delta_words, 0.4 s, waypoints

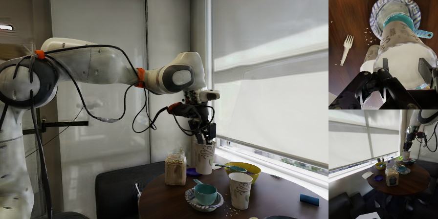R 154 177 692, 20 97 10, -43 0 90, 50. Camera 424, 0 6 100, 100 1 0

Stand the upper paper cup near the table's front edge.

R left 71 down 13 tipaway 1 ccw 1 tipright 2 open 1
